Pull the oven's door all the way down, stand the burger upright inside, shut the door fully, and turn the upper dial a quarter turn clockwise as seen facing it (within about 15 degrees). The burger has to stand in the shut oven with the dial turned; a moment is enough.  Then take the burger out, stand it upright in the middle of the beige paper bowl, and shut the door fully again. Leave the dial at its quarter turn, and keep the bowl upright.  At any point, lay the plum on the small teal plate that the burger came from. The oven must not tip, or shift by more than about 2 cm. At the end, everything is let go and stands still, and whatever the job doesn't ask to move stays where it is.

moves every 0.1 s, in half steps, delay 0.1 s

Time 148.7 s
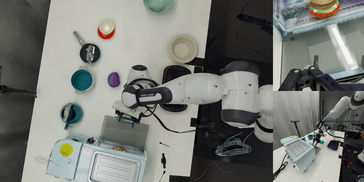C586 R490823225482563424408516536079e589703260

R482464430509478519509
R483480441508482517500
R487492465507488512500
R487494476506490511500
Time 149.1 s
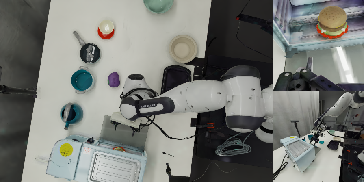C586 R488818214483563424405509529088e590701257

R485494480506490511500
R483492479506492511500
R483494479507492510500
R484494477505492509500
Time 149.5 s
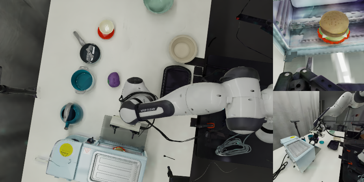C586 R487818211483563424404506527088e590701256

R485494480505492509500
R485496480505492509500
R484496482505492509500
R486498487505494509500
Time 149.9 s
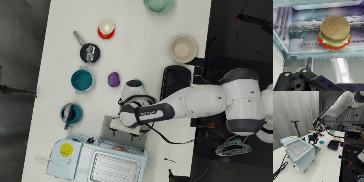C586 R487817209483563424403505525088e590701255

R488500492505494509500
R488502497504494506500
R490502498504494506500
R490502498504496506500
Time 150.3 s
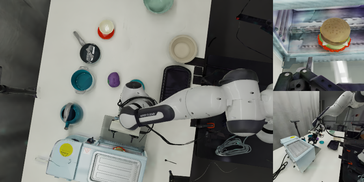C586 R486817208483564425403504525088e590701254

R490502498504496506500
R492502498502496505500
R495502497
R496502500
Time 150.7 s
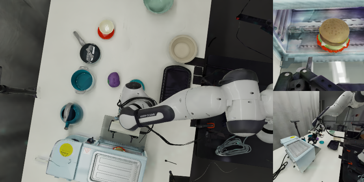C586 R485817207483564425403501523088e590701254

R497504501
hold
hold
hold
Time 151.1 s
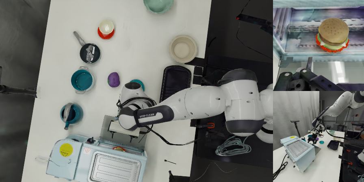C586 R485817207483564425403501523088e589702254

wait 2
R494502471
R487508443
R485510438
R484522431
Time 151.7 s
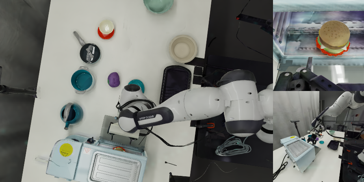C586 R484818202483564425402499521088e588703253

R481530432499502497500
R478542430
R475552426498506495500
R476544442498508495500
